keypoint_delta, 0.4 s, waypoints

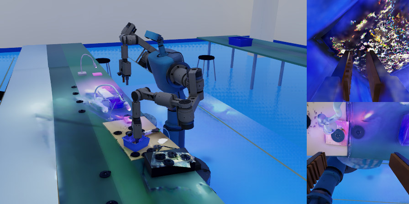R -197 561 1949, -1 100 -1, -42 1 91, 64. L -94 794 1476, 0 100 0, -14 0 99, 13. Base. Head 0 66. Camera 827, 0 34 94, 100 0 0

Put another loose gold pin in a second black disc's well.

R500500500498501504502500496 L498509500500500505501500496 B500500500 E500500
